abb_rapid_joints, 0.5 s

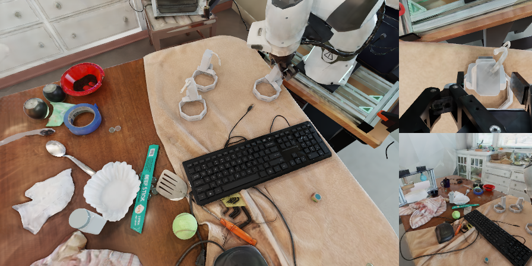R joints 2 -16 -16 -163 -15 122 14, 225 -78 113, -43 -4 -90, 24 96 -15, 59. Camera 772 128 638, -32 -34 -88, -74 67 1
MoveAbsJ [2.1,-16.4,-16.0,-163.4,-15.0,121.9,14.0], vmax, fine, tool0;
g_MoveTo 58.9;

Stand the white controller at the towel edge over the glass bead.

MoveAbsJ [1.6,-16.7,-15.7,-165.2,-16.2,124.3,15.9], vmax, fine, tool0;
g_MoveTo 18.7;
